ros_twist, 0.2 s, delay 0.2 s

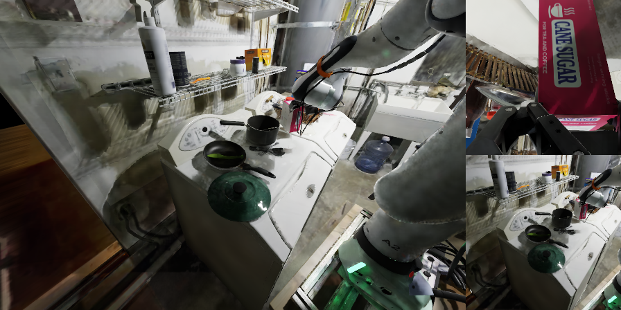R 568 -336 170, 59 -32 -74, 39 92 -9, 59. Camera 79 477 478, 65 -49 -58, -60 -80 2

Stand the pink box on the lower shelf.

twist: {linear: {x: 0.061, y: 0.098, z: 0.227}, angular: {x: 0.04, y: 0.00, z: 0.15}}
gripper: {position: 0.019}
